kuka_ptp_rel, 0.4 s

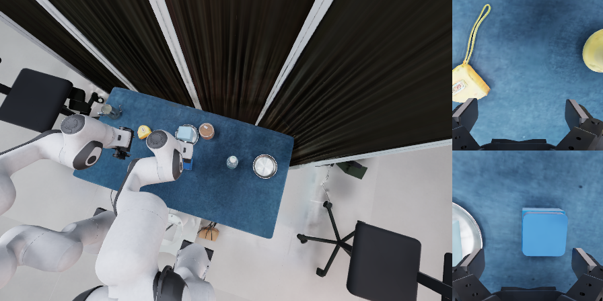R joints 21 12 5 -132 -2 142 59, 465 -23 120, -3 -1 -100, -97 -24 3, 85. L joints 4 -7 -8 -149 -2 142 30, 432 222 166, 0 0 -100, -98 -21 0, 85. Camera 418 -278 1002, 17 6 -98, 33 -95 0

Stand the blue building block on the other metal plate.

R: PTP_REL {A1 -0.11, A2 -1.36, A3 0.18, A4 -2.34, A5 0.53, A6 1.07, A7 -0.38}
R: GRIP(85.0)
L: GRIP(85.0)
